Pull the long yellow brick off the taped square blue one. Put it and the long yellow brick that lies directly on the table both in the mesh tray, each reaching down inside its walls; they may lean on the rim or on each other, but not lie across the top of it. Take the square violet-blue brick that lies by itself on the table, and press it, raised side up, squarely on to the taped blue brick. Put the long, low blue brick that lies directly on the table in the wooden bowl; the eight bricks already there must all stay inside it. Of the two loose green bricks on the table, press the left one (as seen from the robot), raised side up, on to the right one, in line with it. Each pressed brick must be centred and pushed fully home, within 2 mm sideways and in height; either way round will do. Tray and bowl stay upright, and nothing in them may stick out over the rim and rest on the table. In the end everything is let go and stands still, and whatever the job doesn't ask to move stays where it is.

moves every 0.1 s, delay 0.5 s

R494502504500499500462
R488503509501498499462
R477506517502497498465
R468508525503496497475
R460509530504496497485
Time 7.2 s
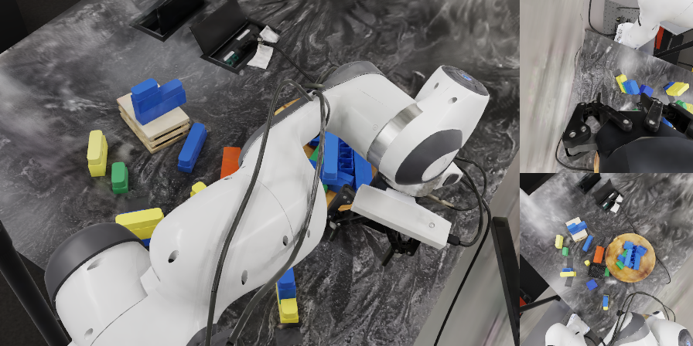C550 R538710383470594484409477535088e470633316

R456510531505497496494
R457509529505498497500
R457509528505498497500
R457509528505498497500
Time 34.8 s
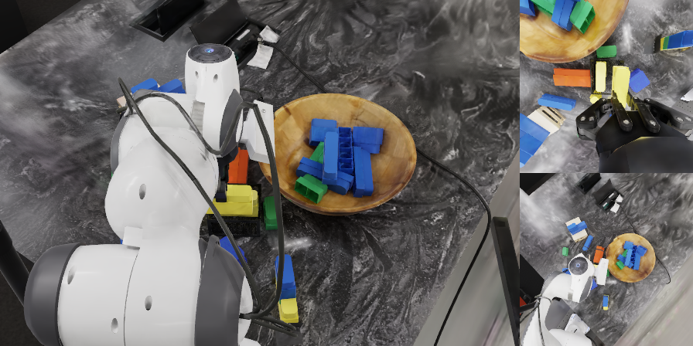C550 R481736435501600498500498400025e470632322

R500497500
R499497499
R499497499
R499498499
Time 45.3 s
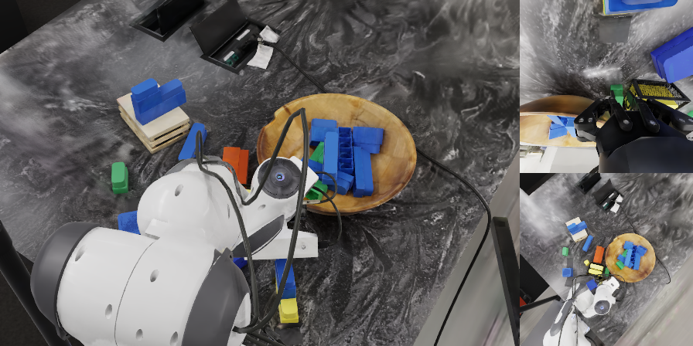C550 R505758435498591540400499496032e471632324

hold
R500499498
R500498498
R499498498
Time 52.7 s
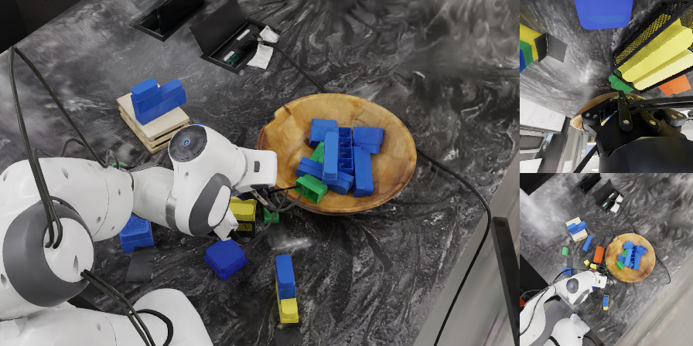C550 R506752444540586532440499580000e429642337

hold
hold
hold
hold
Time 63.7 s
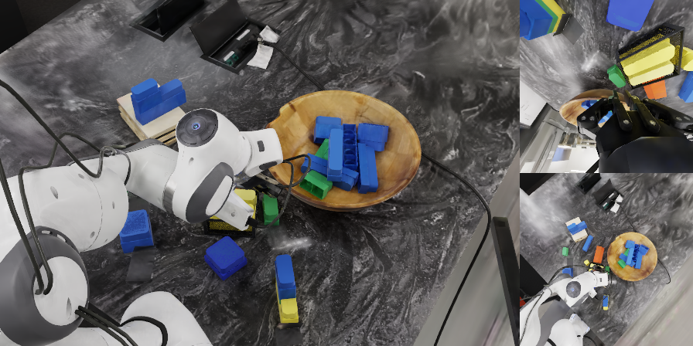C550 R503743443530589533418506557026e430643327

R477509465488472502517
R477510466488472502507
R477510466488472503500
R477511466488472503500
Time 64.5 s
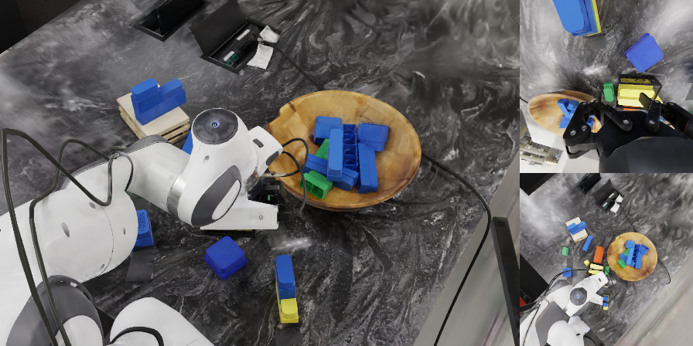C550 R495744431514596525401513506084e435642315

R476515468488472503500
R480513473491479503500
R481514475491480504500
R482515476491481504500
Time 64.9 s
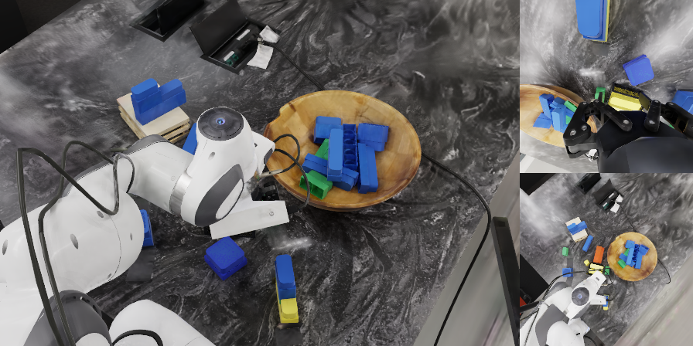C550 R492745425508598517403512480083e438642311

R482515477491482504500
R483514480493486504500
R484515482494489504500
R485516483494491504500e505499498
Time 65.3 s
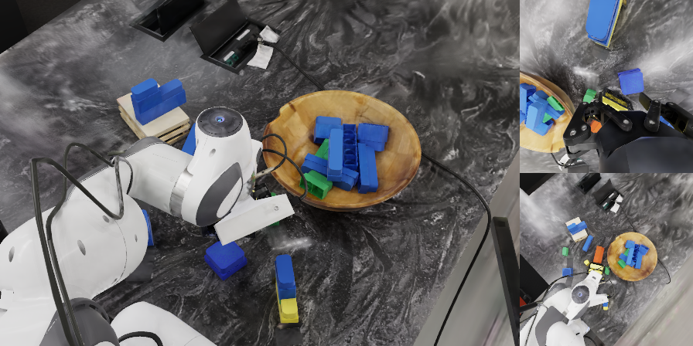C550 R489747420505599510410509457083e440642309

R485517483494491504500e505498500
R485518483494491503500
R485517484494493503500
R486514486495494503500
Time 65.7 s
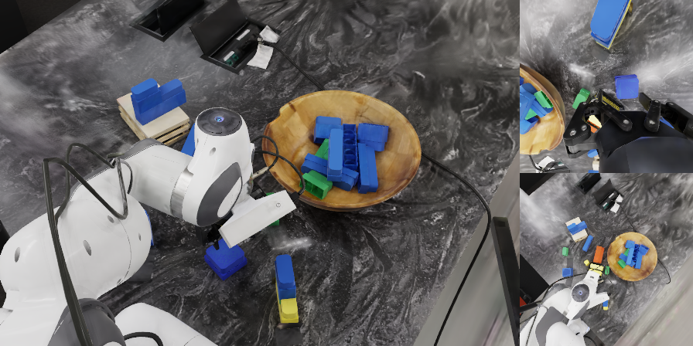C550 R487748417504600506417506445083e442641309

R487512487496496503500
R488510488497497503500
R488509488497497503500
R488509488497497503500
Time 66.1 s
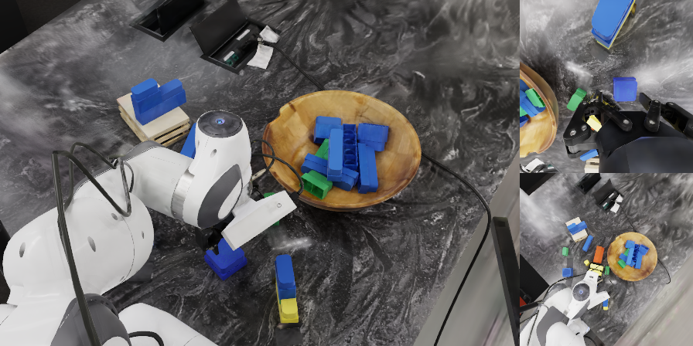C550 R486751416503600503421504439083e443641310

R489508490497498502500
R492505493
R495502497
R497500499
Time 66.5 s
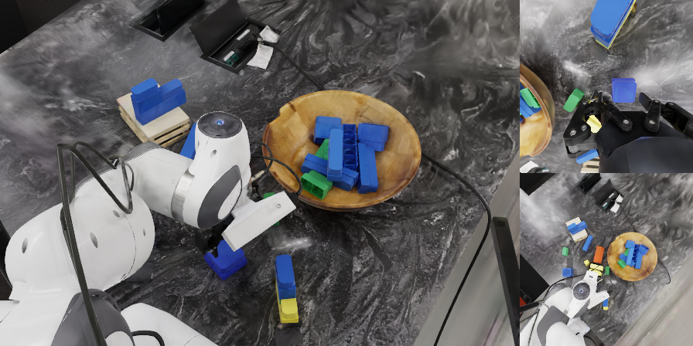C550 R486752415502600502422503438083e443640311

R498499500
hold
hold
hold
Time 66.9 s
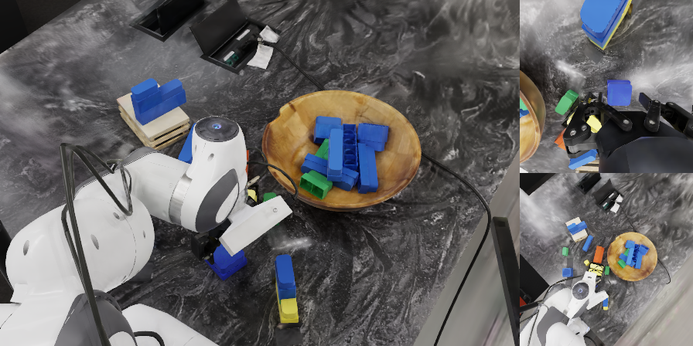C550 R483754412501600499424500435083e444640310

hold
hold
R501508503501500501500
R501517505
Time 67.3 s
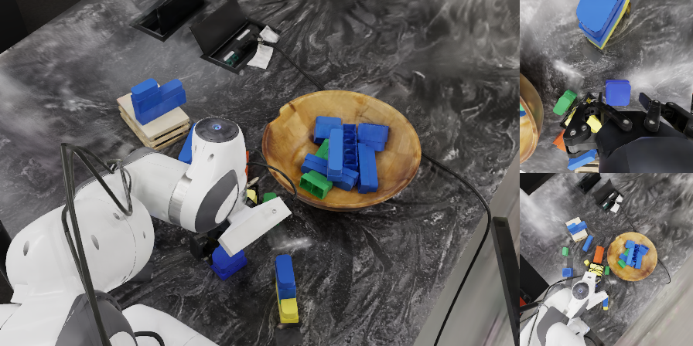C550 R483754412501600499423500436083e444640310

R501524505
R502530505
R501530505
R501528505
R500522503
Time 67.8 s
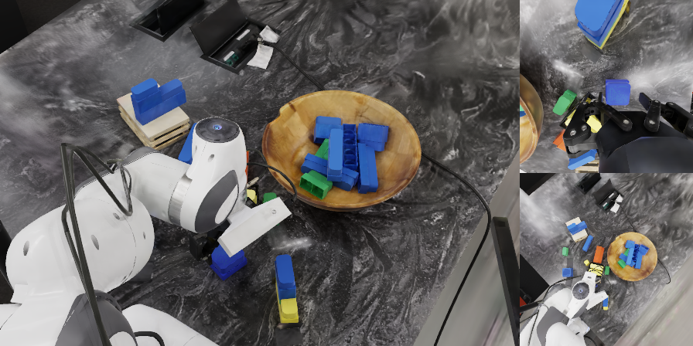C550 R483754412500600499423499436083e444640310

R500517502
R500512502
R501508503
R501506504
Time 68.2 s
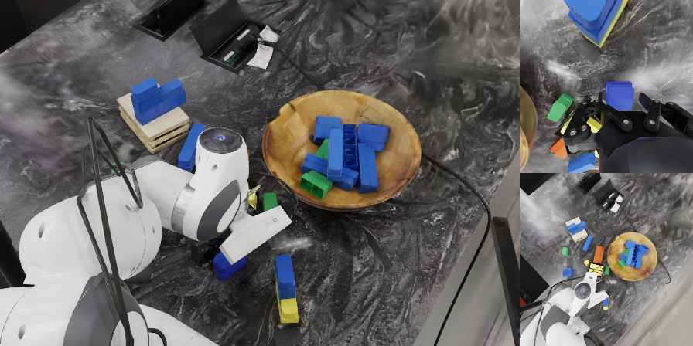C550 R483761412499600499423499437083e446638314

R501505504
R501505504502498499460
R501505504502498499460
R500505503501498499460
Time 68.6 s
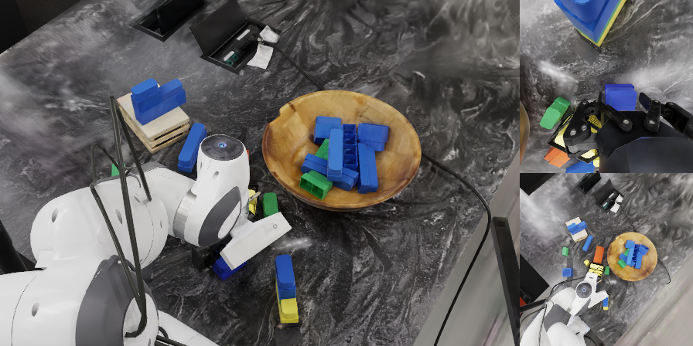C550 R483764412499600498423498437083e448637317

R500503502500499500460
R500502501500500500460
R500502501500500500460
R500502501500500500460
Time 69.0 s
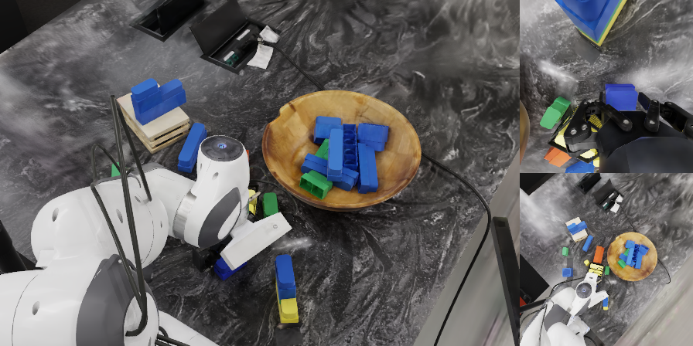C550 R483765412499600499423499436075e448636318

R500502500
R500502500
R500502500
R500502500
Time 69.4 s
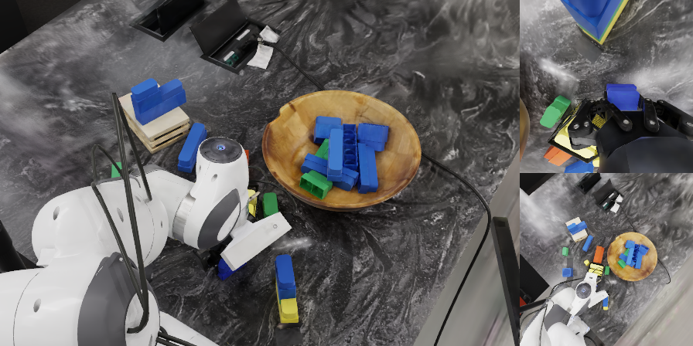C550 R483765413499600500424500435063e448636318

R500495500
R500487500
R497474501500498500490
R495460502500496500490
R488450504500488500490
R483445504500482500490
R477448505500477499490
R474452505499474498490
R470459506499473498490
R467464506498473498490
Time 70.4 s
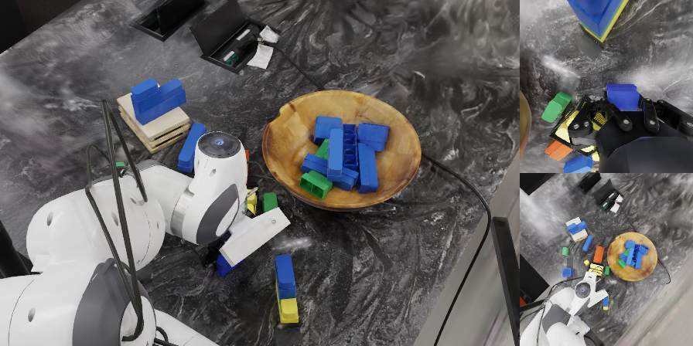C550 R481761414499600500425499433063e447637315

R465471507498473498490
R464475508498472498490
R463481510497472498490
R462486512497472498490
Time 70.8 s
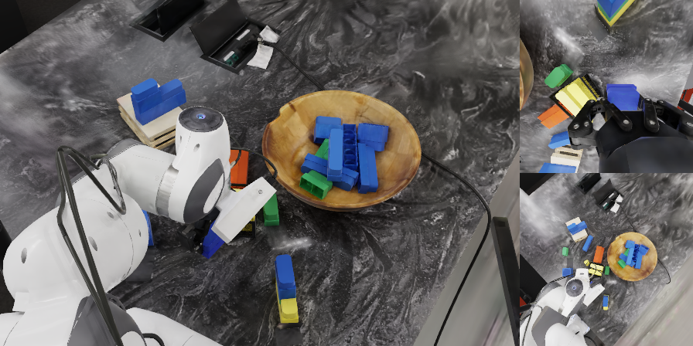C550 R473749417498600502442500418063e447640308

R461492513496472497490
R462496514496473497490
R474497511497480498490
R478500512498482498490
